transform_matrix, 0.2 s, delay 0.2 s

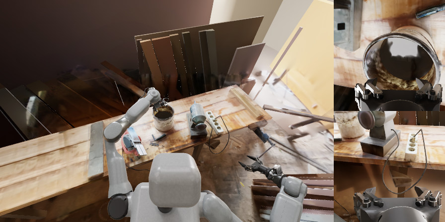R 298 -563 141, 70 41 -58, 50 -87 0, 89. L 709 40 236, 36 -19 -92, -27 92 -29, 89. Camera -85 -23 1144, 65 2 -76, 0 -100 -2
right matrix: 0.504 0.501 0.703 0.298 0.294 -0.865 0.406 -0.563 0.812 0.001 -0.584 0.141; gripper: 0.089
left matrix: -0.895 -0.271 0.355 0.709 -0.352 0.917 -0.188 0.040 -0.274 -0.294 -0.916 0.236; gripper: 0.089

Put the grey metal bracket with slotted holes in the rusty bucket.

left matrix: -0.948 -0.144 0.284 0.594 -0.192 0.970 -0.148 0.076 -0.255 -0.195 -0.947 0.262
